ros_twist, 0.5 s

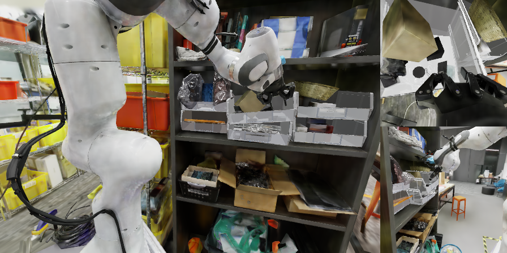R 662 -111 193, 70 -1 -71, 33 -88 34, 49. Camera -100 -380 289, 65 71 -27, 74 -67 1

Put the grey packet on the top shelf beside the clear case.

twist: {linear: {x: -0.019, y: 0.001, z: -0.036}, angular: {x: 0.14, y: 0.24, z: -0.15}}
gripper: {position: 0.050}
